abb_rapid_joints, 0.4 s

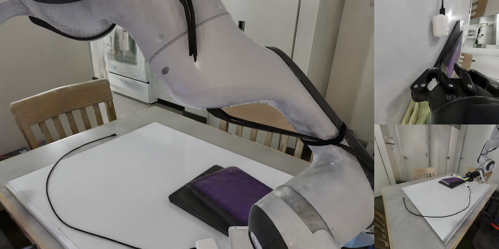R joints -15 48 -34 -110 87 98 -63, 524 -255 52, 53 64 -55, 36 42 83, 48. Camera 71 -466 535, 67 61 -42, 68 -74 0
MoveAbsJ [-14.7,47.7,-33.8,-110.3,86.8,98.4,-63.0], vmax, fine, tool0;
g_MoveTo 47.8;

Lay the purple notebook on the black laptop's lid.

MoveAbsJ [-15.9,39.7,-39.6,-113.1,80.1,93.8,-60.3], vmax, fine, tool0;
g_MoveTo 84.3;
